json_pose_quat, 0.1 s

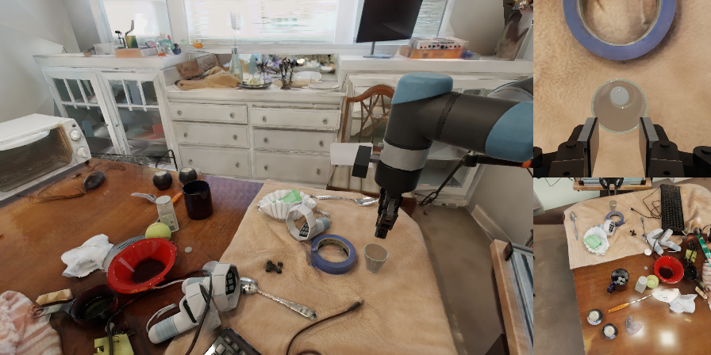R 385 27 136, 0 0 -100, 15 -99 0, 27. Camera 370 510 511, 46 -72 -52, -85 -53 -1
{"arm": {"position": [0.385, 0.027, 0.136], "rotation": [0.002, -0.997, -0.075, -0.001], "gripper": 0.027}}

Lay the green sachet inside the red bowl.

{"arm": {"position": [0.385, 0.027, 0.150], "rotation": [0.001, -0.997, -0.075, -0.002]}}
